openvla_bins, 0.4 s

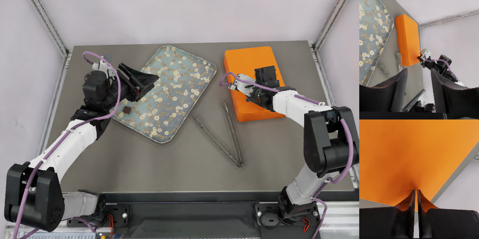R 331 -77 1029, 14 -13 98, 44 -88 -17, 5. L -88 -122 861, 62 -58 53, 34 -41 -85, 44. Camera 951, -4 -49 -87

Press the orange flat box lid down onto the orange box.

114 159 93 130 126 127 166 128 128 128 128 128 128 122
